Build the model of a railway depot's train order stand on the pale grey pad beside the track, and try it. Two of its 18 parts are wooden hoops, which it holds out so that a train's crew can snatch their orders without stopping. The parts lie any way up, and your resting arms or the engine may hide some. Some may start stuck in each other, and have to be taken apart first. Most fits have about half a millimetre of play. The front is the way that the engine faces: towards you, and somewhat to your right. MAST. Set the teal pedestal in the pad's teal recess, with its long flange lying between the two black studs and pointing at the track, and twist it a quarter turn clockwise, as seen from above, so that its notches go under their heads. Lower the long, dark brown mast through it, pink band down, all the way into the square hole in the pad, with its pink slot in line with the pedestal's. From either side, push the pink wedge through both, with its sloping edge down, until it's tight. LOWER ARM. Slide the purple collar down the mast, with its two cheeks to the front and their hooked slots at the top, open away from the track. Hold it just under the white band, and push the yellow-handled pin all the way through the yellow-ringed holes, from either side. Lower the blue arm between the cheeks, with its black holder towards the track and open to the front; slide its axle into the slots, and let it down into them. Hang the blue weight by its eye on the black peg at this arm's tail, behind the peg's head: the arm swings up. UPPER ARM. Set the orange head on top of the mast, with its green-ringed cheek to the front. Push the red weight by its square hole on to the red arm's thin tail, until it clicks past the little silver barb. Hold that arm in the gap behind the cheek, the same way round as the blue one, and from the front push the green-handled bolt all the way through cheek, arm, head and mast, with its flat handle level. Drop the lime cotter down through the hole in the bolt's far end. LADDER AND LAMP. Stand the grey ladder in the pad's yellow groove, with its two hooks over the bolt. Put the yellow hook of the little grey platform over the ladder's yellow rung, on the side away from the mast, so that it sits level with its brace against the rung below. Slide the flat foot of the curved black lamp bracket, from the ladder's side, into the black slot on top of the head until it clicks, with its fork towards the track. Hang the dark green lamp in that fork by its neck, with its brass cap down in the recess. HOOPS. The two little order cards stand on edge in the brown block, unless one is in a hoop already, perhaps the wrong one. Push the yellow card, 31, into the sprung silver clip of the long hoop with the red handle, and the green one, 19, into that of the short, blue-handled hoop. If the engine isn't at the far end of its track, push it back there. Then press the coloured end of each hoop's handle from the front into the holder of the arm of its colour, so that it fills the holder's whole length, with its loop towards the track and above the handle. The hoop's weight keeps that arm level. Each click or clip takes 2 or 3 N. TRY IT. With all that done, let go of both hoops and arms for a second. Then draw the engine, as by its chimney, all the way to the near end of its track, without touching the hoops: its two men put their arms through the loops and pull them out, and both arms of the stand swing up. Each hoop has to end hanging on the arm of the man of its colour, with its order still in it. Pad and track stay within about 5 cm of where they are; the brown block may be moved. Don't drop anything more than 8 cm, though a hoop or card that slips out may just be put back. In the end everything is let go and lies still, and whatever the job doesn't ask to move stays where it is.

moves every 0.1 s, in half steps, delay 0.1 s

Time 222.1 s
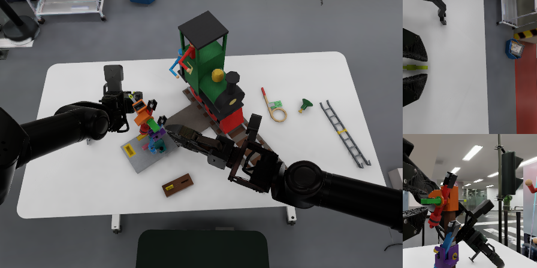C567 R478655320409500541499600500021e608624254 L436714383500572570600501500021e411610277

L501508504
L500504500
hold
hold
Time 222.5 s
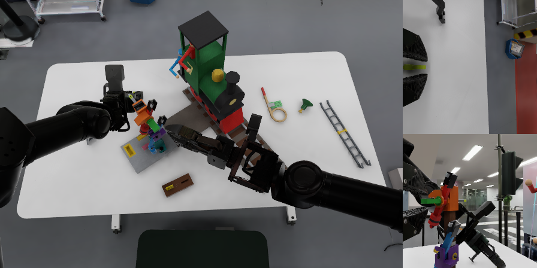C567 R478655320409500541499600500021e608624254 L436715384499572570600501500021e412611278

hold
L498500498500500500479
L500500498500500500479
L498500500500500500486
L498500502502500500495
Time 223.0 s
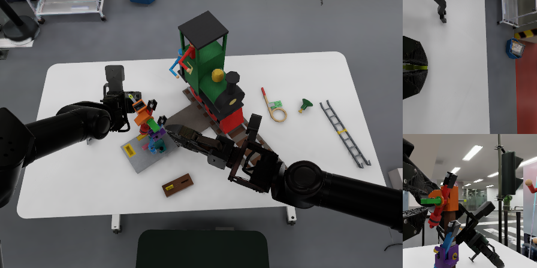C567 R478655320409500541499600500021e608624254 L436716383500572569600501500006e412611278

L498500502502500500495
L498500500500500500495
hold
hold
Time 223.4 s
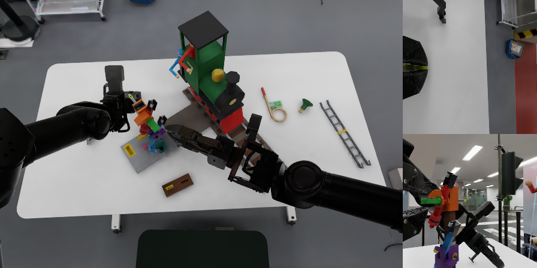C567 R478655320409500541499600500021e608623255 L436716383500572570600501500006e411611278

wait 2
R495456497498496498500 L500470500
R489414492499494496500 L502440500
R487378493501494496500 L505408495513506495495
R487382493501494496500 L511398484523514488495
R478386487500488492500 L509404467525516487495
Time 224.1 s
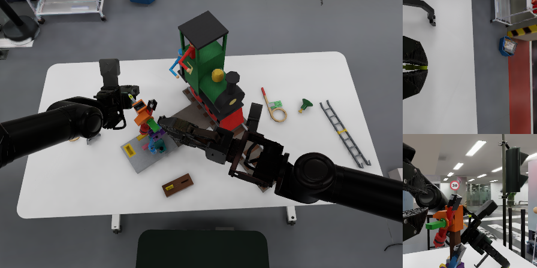C567 R475641318408504538504600497021e611618256 L437703382504568574600499496006e404604275

R469392481499484487500e498470522 L511402466528518485495
R462414478499482487500e486480528 L515414468526516485495e431494437
R458442475497480487500 L508426473523512488495e444502444
R460464475497482487500 L509438477518512490495
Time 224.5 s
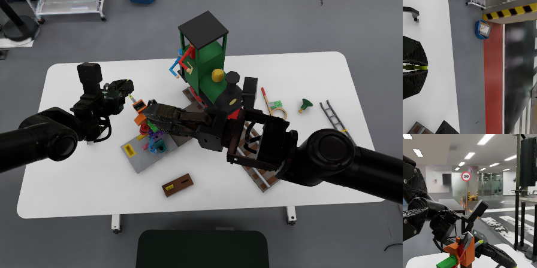C567 R470625314405515527514599495021e610612260 L439685376519552583598491484006e389600264

R461474480497482487500 L511436476518512490495
R458488475495480485500 L509430477521512488495
R461494480497482487500e461506533 L509438477520512490495
R458512475497482487500e455518532 L507440475520512490495
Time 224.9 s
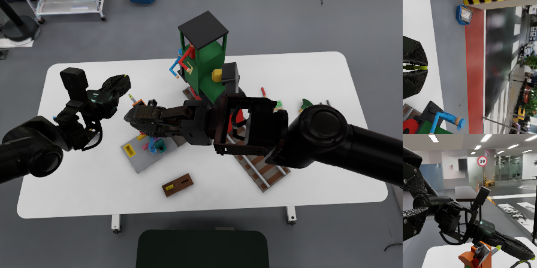C567 R462622309404526514525597494021e604609267 L441671371530538588595487473006e382599255

R453530472493480484500 L512438470523514488495
R462526476494484489500 L507456477518510491495
R473536484496488491500 L504468478514510491495
R479558485496490491500e466534507 L511464476518512490495
